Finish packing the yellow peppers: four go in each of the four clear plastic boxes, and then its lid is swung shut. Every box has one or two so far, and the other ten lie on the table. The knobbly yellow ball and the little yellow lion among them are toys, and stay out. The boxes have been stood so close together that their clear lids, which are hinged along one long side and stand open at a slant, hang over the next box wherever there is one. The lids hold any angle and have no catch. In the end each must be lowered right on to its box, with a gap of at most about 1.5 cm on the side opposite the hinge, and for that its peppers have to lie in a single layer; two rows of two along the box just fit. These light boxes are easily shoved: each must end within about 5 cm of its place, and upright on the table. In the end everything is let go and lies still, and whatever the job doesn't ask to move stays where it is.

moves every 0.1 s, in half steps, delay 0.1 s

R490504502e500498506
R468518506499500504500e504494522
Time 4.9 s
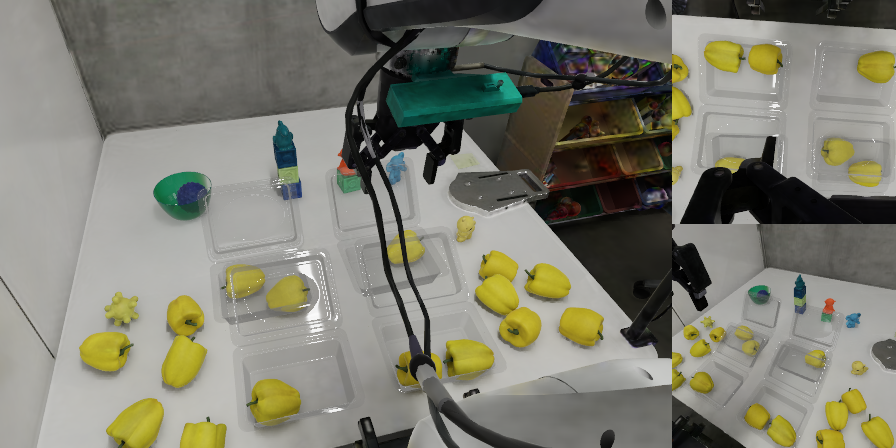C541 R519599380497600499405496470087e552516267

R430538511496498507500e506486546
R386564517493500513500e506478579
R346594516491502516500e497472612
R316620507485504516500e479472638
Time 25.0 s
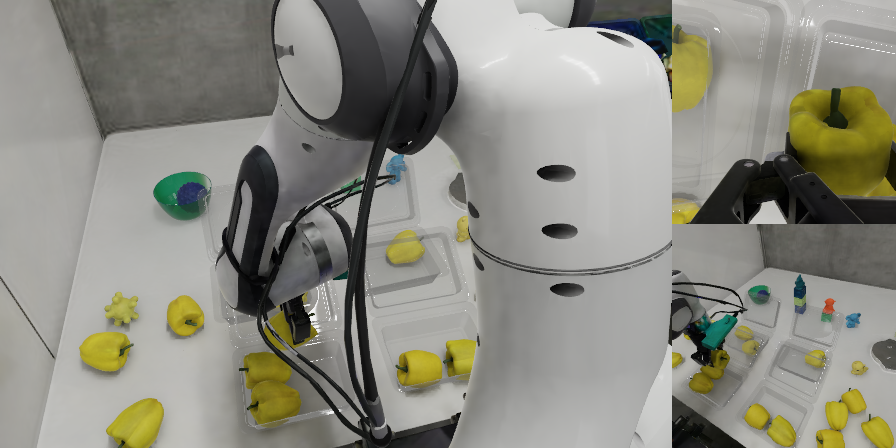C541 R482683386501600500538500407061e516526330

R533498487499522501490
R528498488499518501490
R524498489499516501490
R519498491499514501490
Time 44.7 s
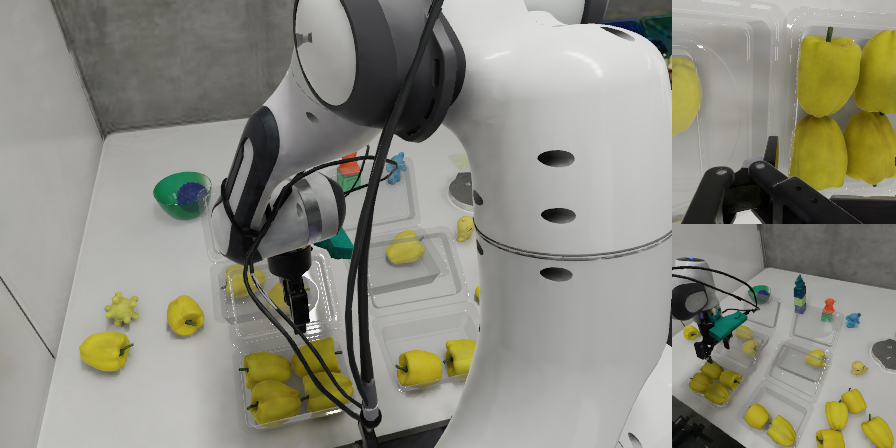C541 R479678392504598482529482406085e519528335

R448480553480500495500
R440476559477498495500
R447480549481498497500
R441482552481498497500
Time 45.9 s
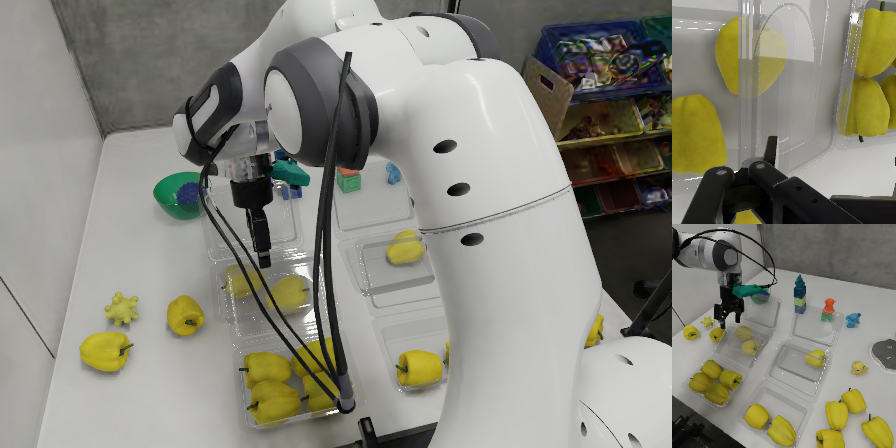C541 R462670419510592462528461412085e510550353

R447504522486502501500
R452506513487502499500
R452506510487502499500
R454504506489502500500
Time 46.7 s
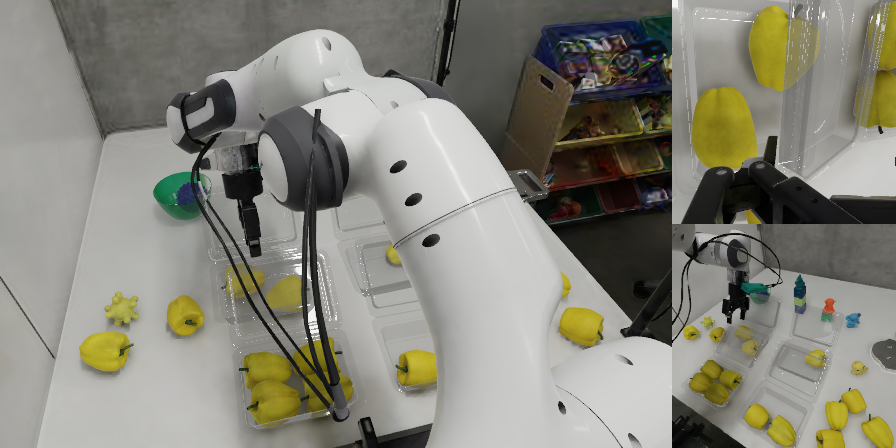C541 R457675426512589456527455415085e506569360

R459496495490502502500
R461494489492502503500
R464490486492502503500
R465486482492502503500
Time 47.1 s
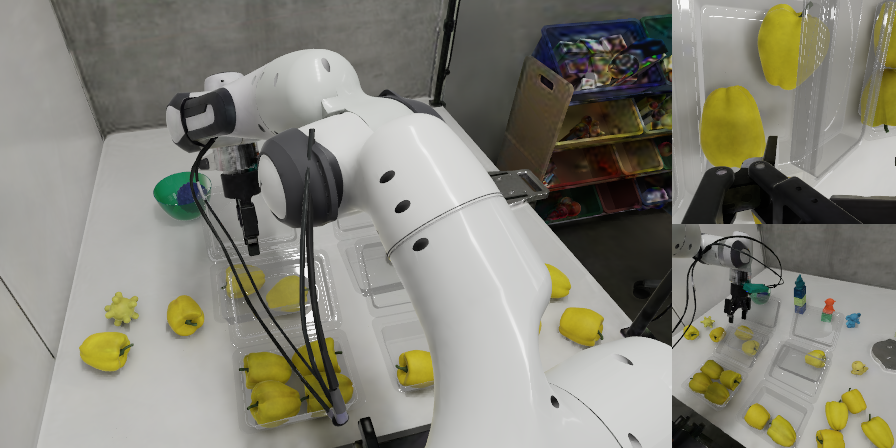C541 R456676428512589456527454416085e505574362

R468484479492502503500
R467484477492502503500
R468484476493502502500
R472486480494502503500
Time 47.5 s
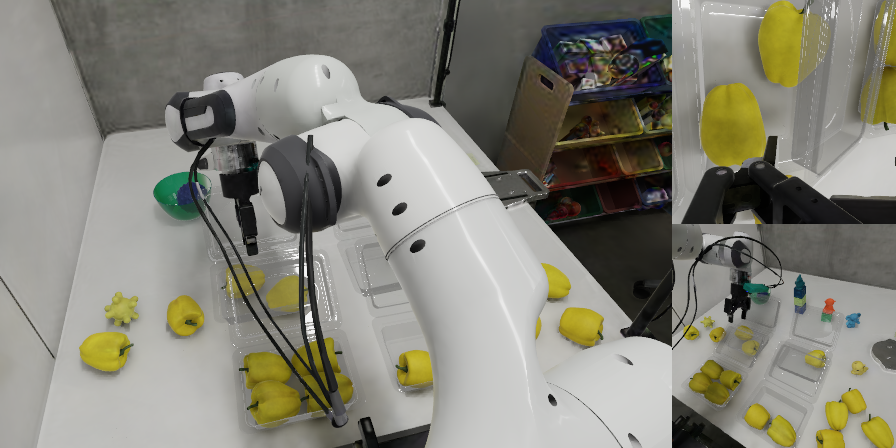C541 R454675428512588454527452416085e505576362

R480490487
R491496492
R498500496
hold
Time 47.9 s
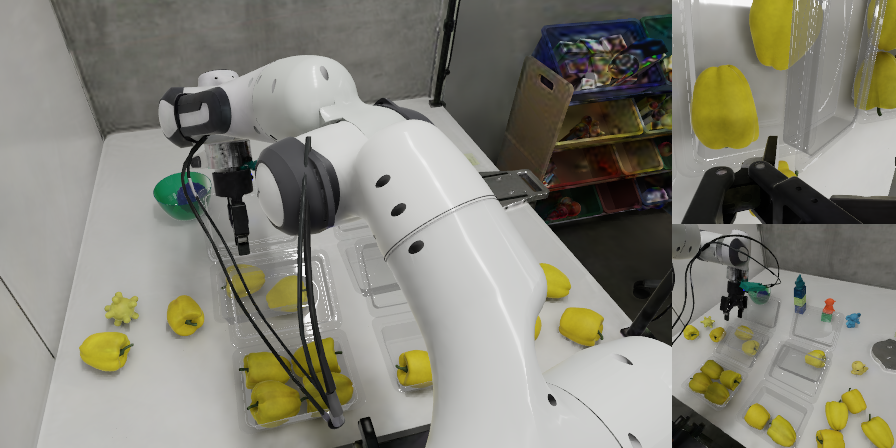C541 R452674426510587452527451417085e504577362

hold
hold
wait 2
R506520497497508497500
R511542491494514497500
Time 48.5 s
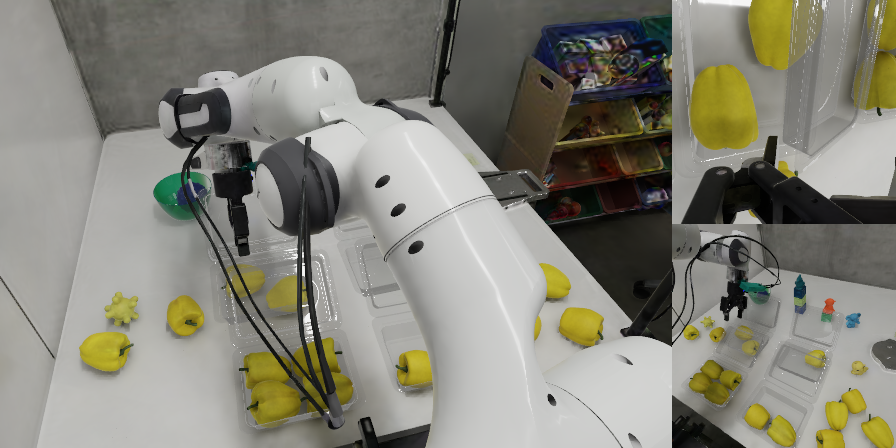C541 R452675426510587452526451417085e504578362

R514568485493514496500
R513586480493510496500
R510582480494504497500
R505572480497502497500
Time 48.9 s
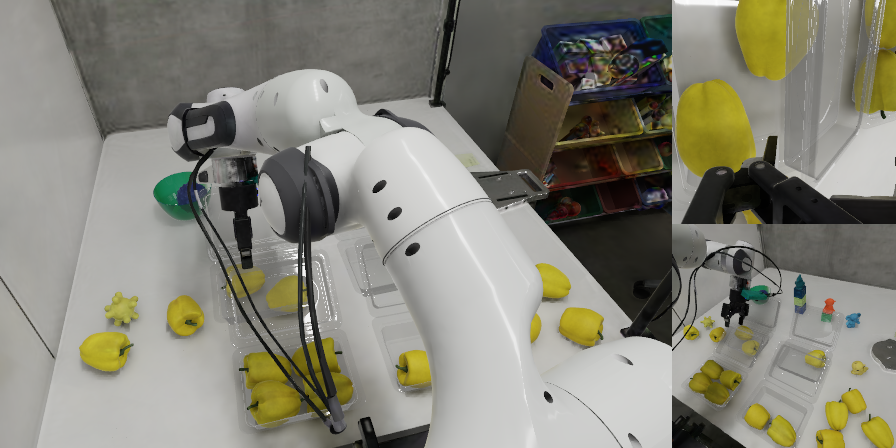C541 R454684422510584447520446418085e504582363

R501556482497502497500
R498546482
R495528490
R496518496
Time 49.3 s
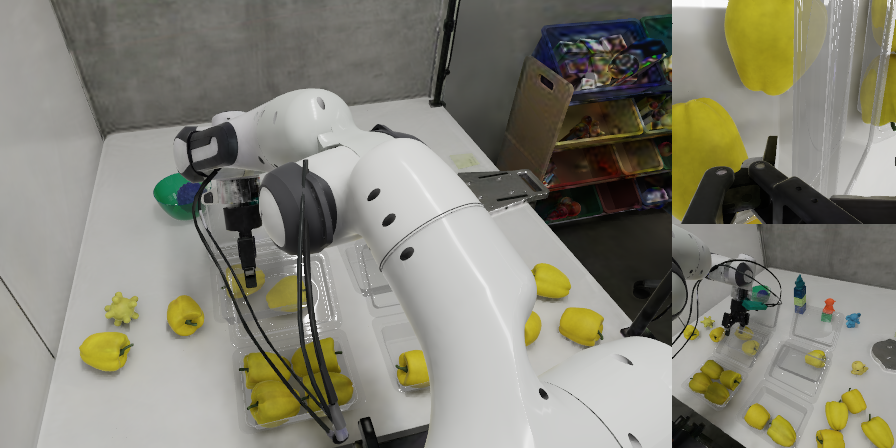C541 R455692418511582444519443420085e504585363

R497500494500500497500
R500488492497500497500e497498497
R501476487
R501468487496500496500
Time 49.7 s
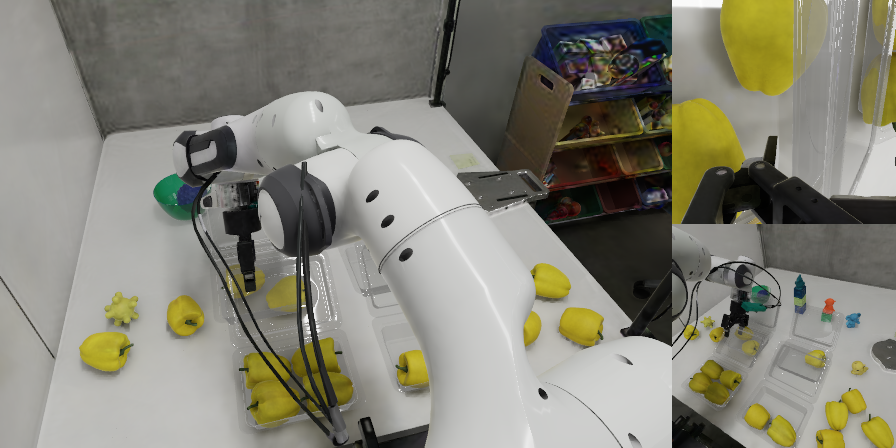C541 R455692417511582443519442421085e503586363

R502456486e500458494
R504446484
R508436477506500500500
R511428467510498501500
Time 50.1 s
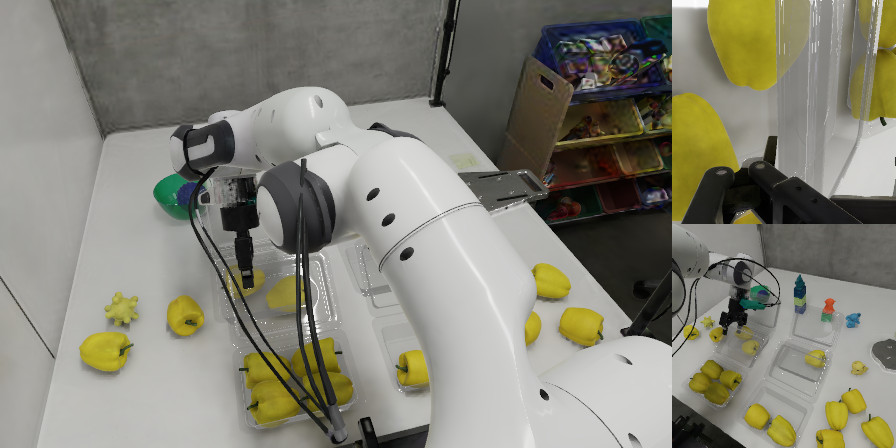C541 R454687416512581443518442421085e504581362

R518418445517500502500
R524410427524500503500
R534406398531500504500
R547408369534498504500
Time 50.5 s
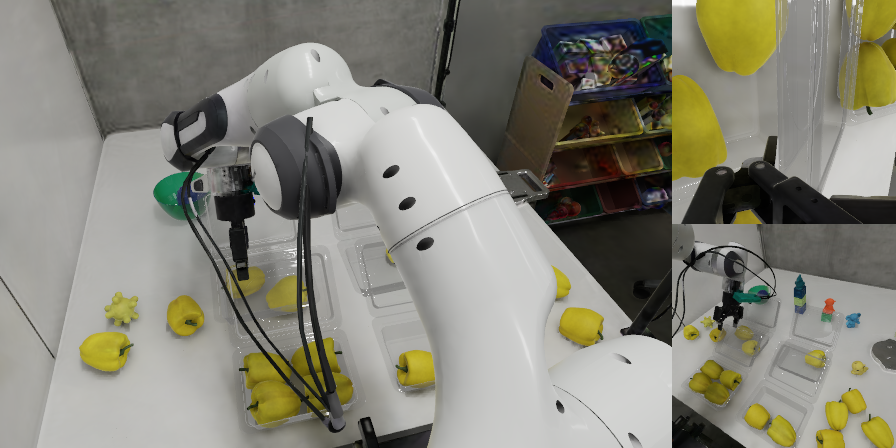C541 R451676415508588454520453414085e505563356

R562442364520498499500
R582492358502498491500
R582532388497498489500
R560524414508500497500
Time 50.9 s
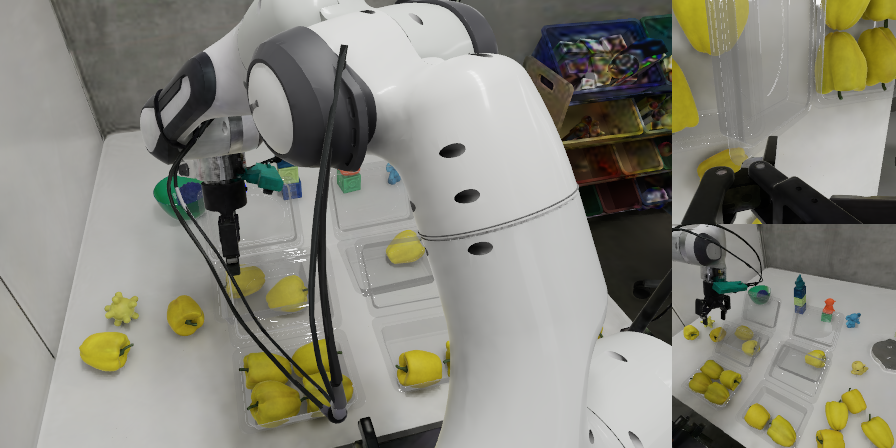C541 R455667401508591459520458411085e508542346

R544500423520500502500
R536478416526498505500
R534470401528498505500
R537472392530498506500
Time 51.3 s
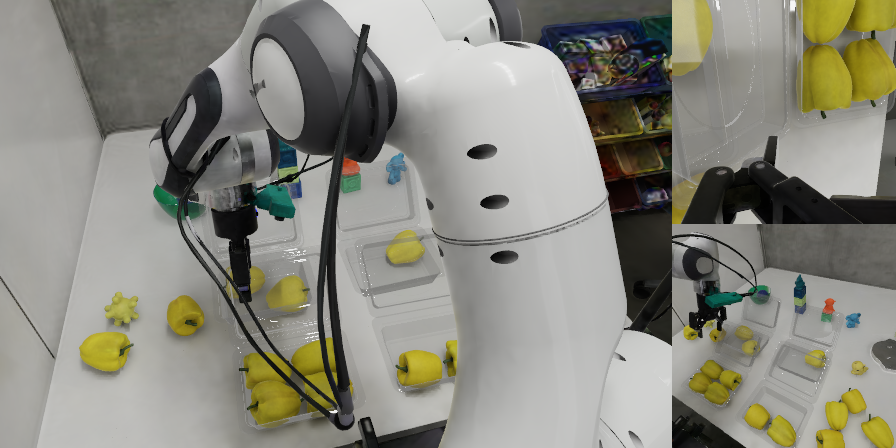C541 R459669392507594466520465408085e511534339

R541480394530498506500
R550494396530496506500
R555506399530496506500
R556512407528496505500
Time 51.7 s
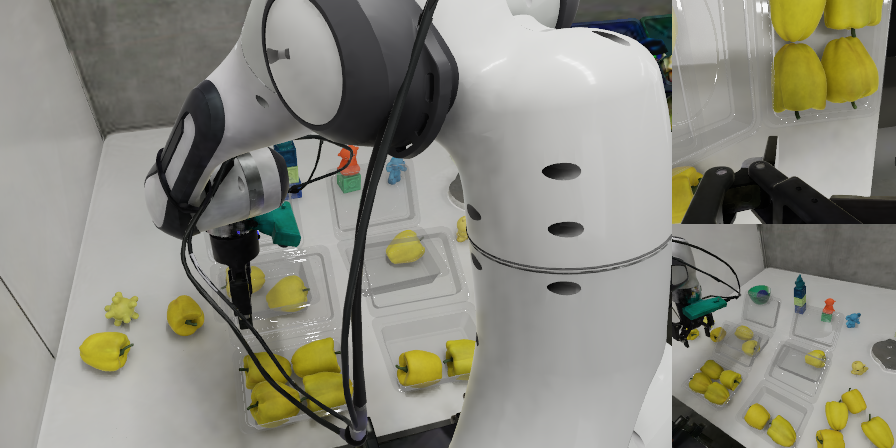C541 R463670377504598479520479404085e516524327

R556524413528496505500
R555530417530496506500
R551534424527496506500
R548542427524494506500
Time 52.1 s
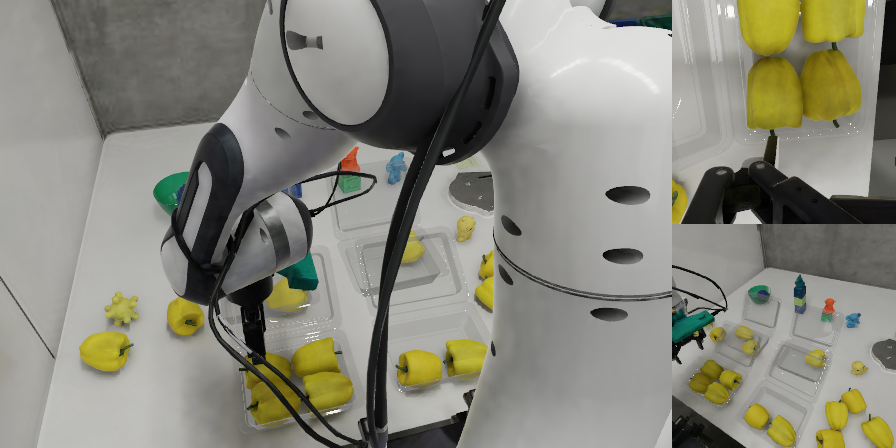C541 R469675368502599489520489403085e517521321

R544548432521494506500
R540548439519494503500
R533554446513496504500
R527556456509496502500
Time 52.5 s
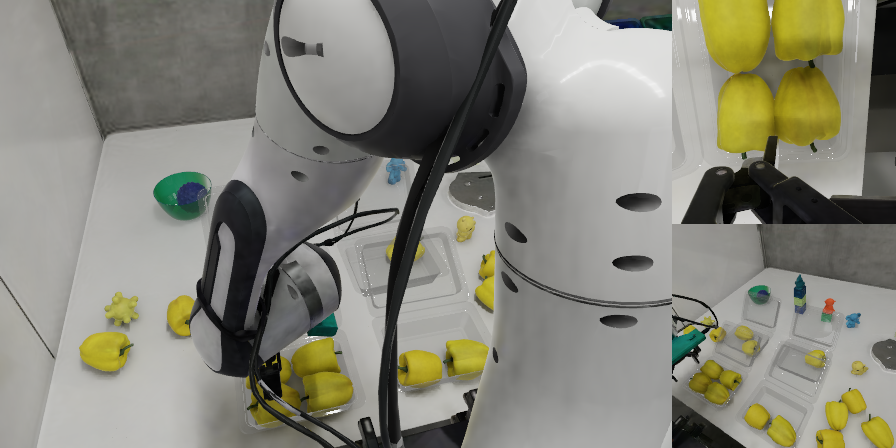C541 R474683358501600497520497402085e516521320

R520556467506494503500
R513546477504494501500
R508540483504494501500
R504534487504494501500
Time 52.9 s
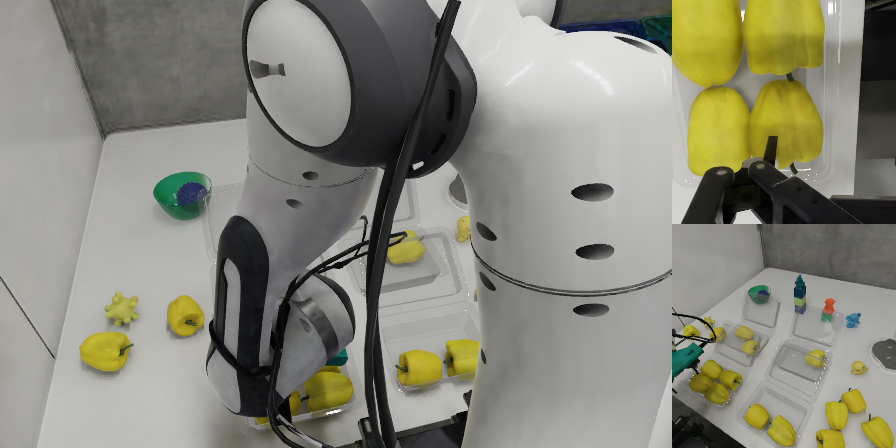C541 R477690354501600498520498402085e511524323

R501530490504494504500
R501526490504494504500
R498518493503496503500
R498516493503496503500
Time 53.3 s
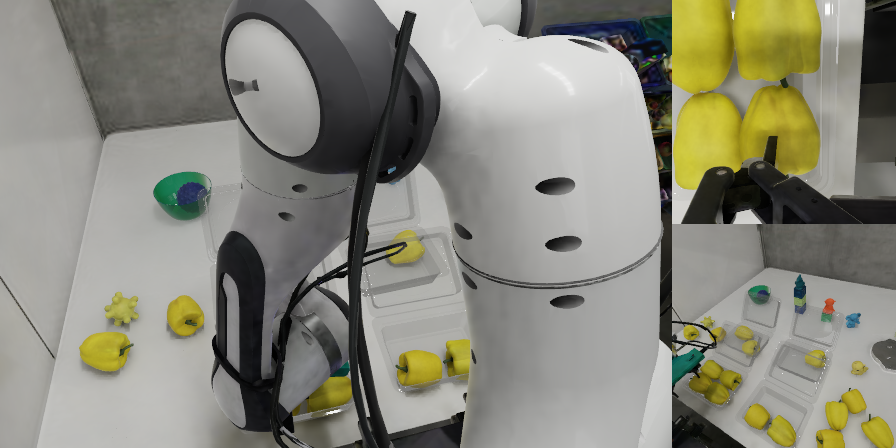C541 R478694353501600498520498402085e508527325

R495516493503494503500
R494518492503494503500
R494520492503494503500
R494516495503494503500
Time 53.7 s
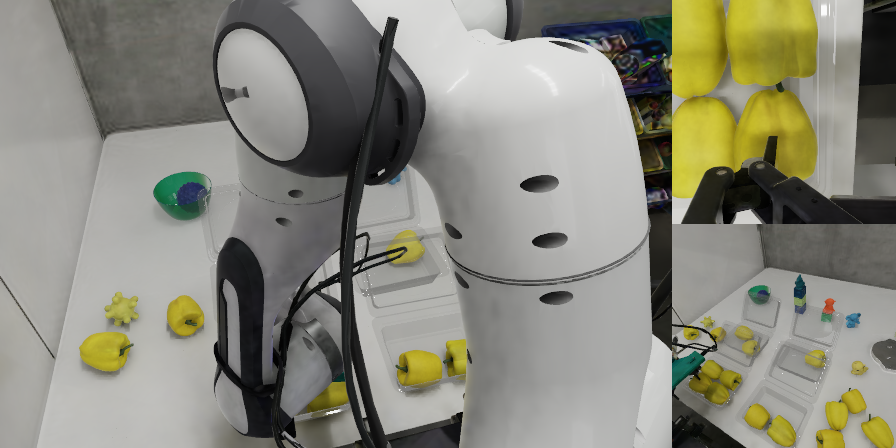C541 R478696352501600498520498402085e507528326

R494510497503496503500
R493506499504496504500
R493502499504496504500
R494502497504494504500
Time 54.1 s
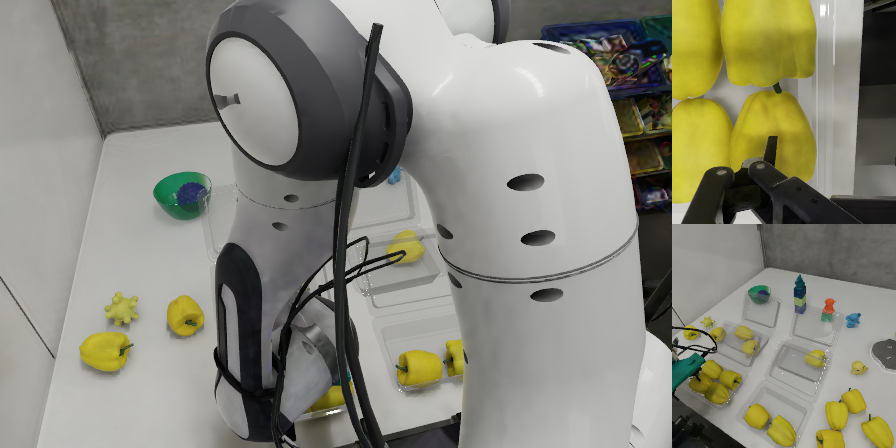C541 R478697352501600499520498402085e505530327

R494502497503494503500
R498502496
hold
hold
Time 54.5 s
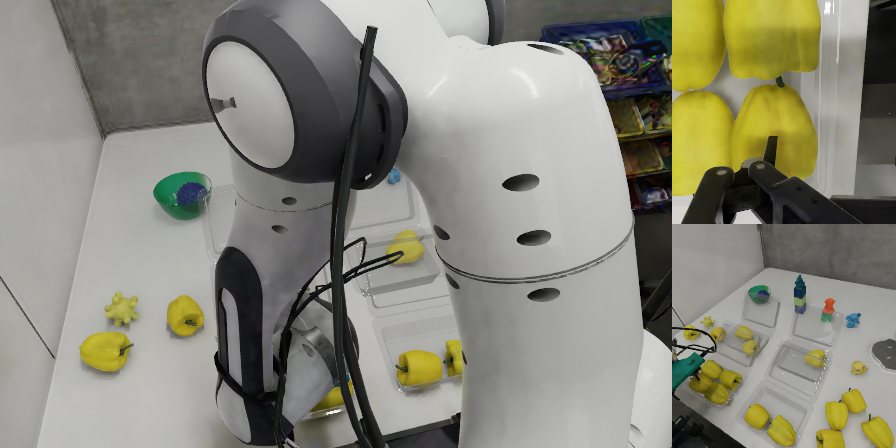C541 R477697352500600500522500402085e505530327

R504498498
hold
hold
hold
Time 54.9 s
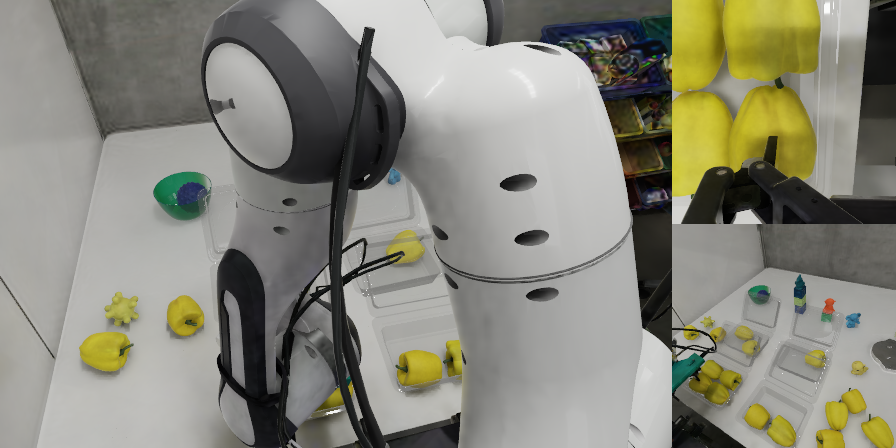C541 R477697352500600500522500403085e506529327

hold
R500474500
R499450501
R495420528493500499500
R495396555487500496500
R494388589483500495500
R491388616481496497500
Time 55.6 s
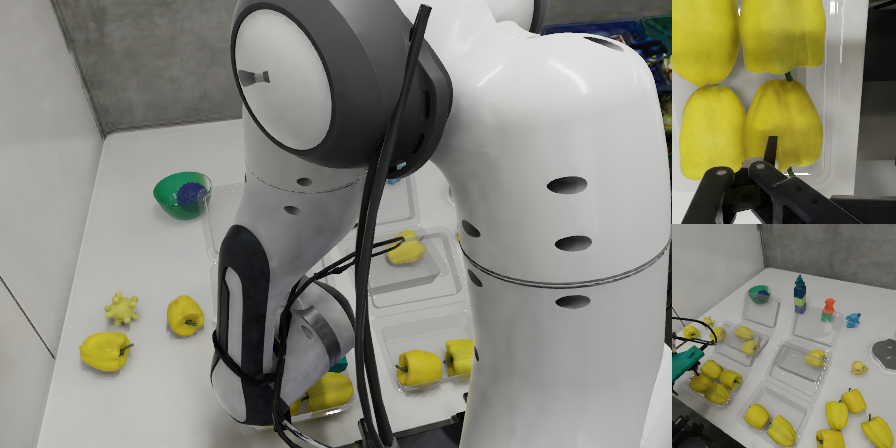C541 R476687358501600497521497402085e513524324

R488408614481496497500
R483430598483496498500
R478448583482496499500
R478470548484496499500
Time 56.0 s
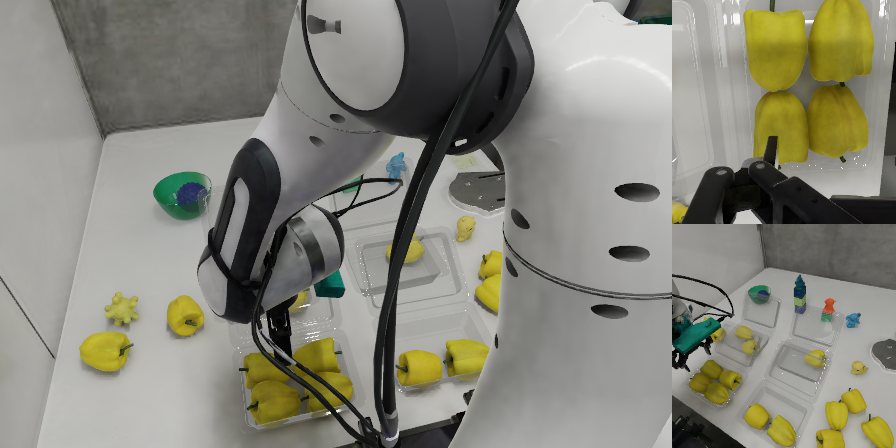C541 R476675375503600492520491402085e521521323

R477474552483496501500
R477476558482494499500
R475474575479494499500
R478482559483496501500
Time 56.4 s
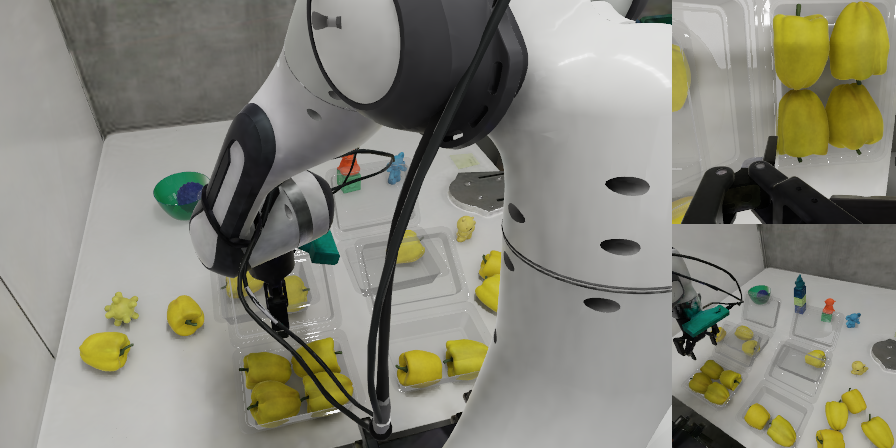C541 R475670384505599487521486403085e521522326

R477482566483496501500
R476482568482496502500
R473480573480496501500
R472480578480496501500
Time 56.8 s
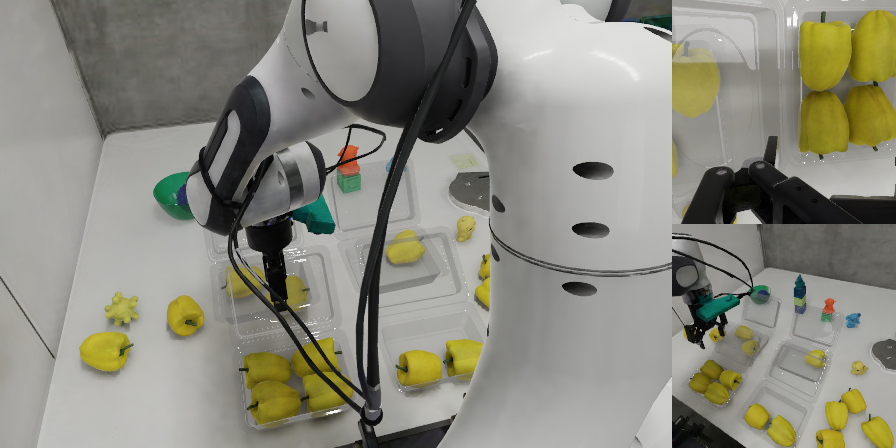C541 R474666394506598483521482404085e520524331

R472482578482496502500
R472486569482496502500
R471490561482496502500
R472492553483496504500
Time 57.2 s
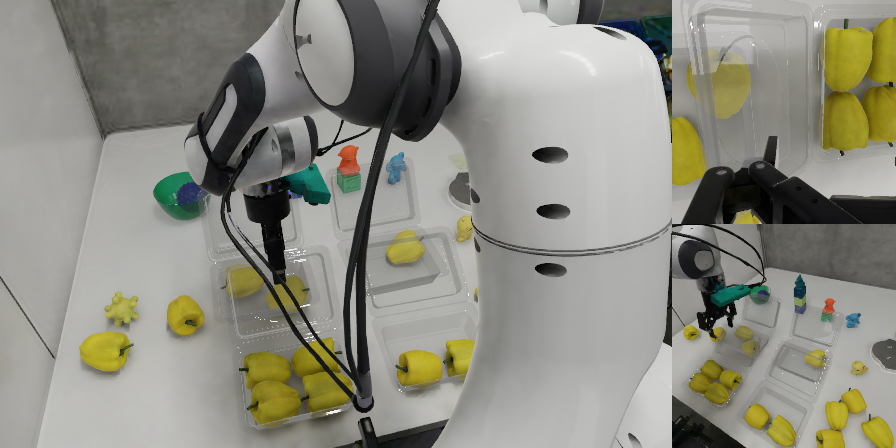C541 R473663405508597479520477405085e519529337

R474494549483494504500
R474494546485494505500
R474494546485494505500
R475496548485496505500
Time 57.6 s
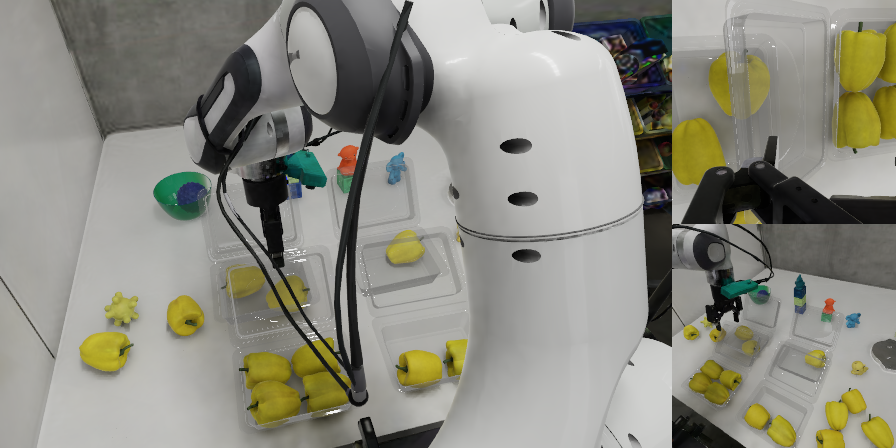C541 R471663413509597476520474405085e517534342

R475496548485496505500
R475502545485496505500
R475504539485494505500
R476506532485494505500
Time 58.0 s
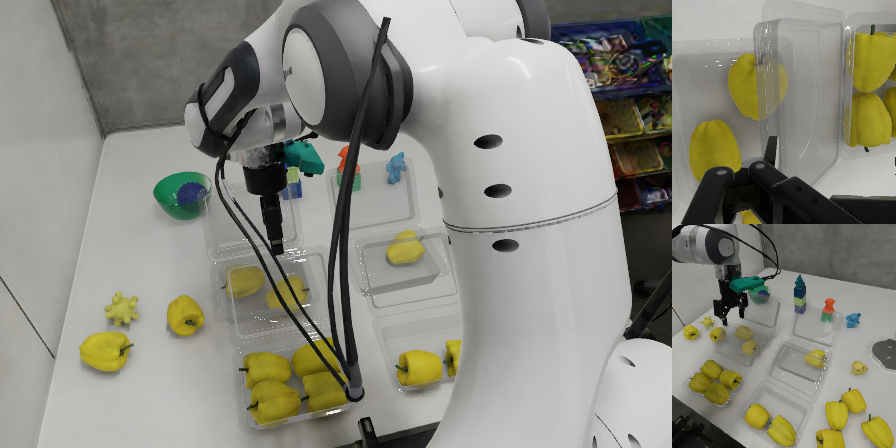C541 R471663420510596473519471406085e515539347

R477504519486494506500
R478506512488496508500
R480506506489496506500
R482508505489496506500
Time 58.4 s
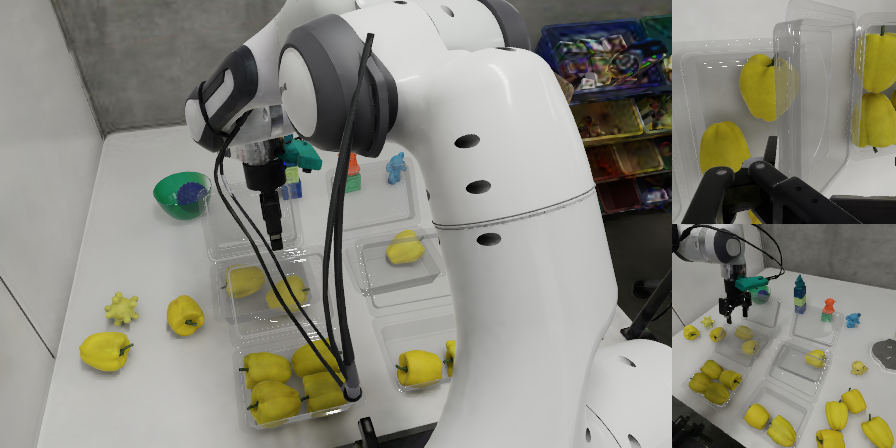C541 R470665424510595471519470407085e514543350

R482508505488496508500
R482510505488494508500
R482506502488494508500
R482500499489496506500
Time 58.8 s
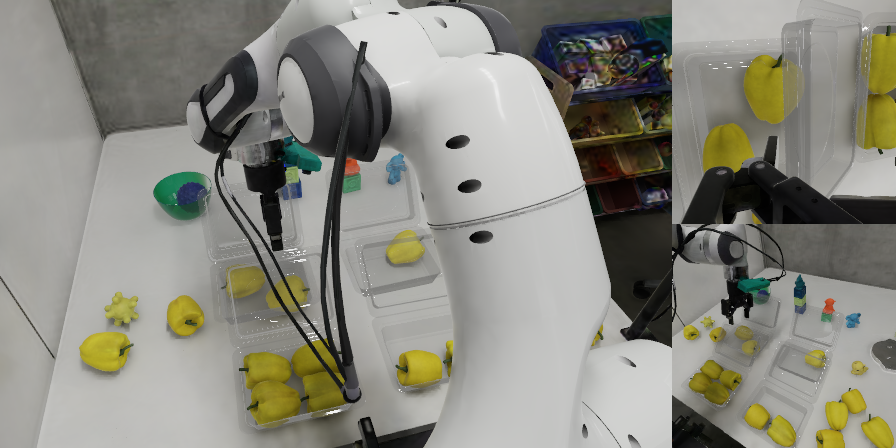C541 R470667425510595470519468407085e513546352

R481496497490496507500
R481492494490496507500
R483492492490496507500
R484492491490496507500
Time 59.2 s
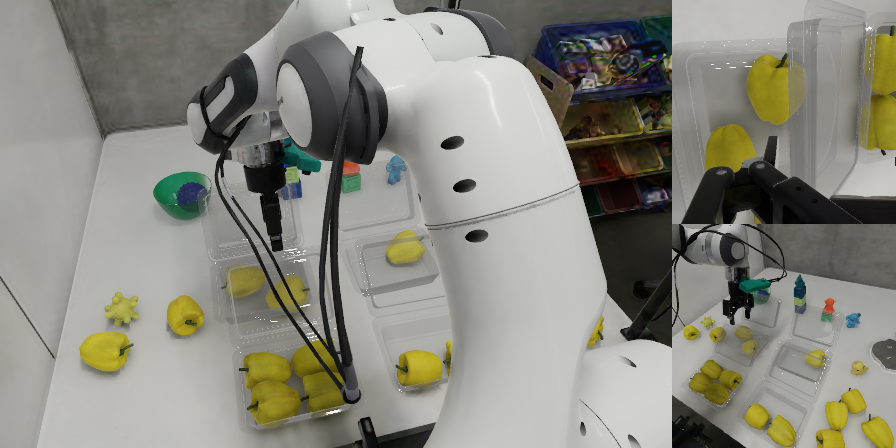C541 R469667425510595469520468407085e513547353

R484494494492496506500
R488496495495498506500
R491500498
R496500499
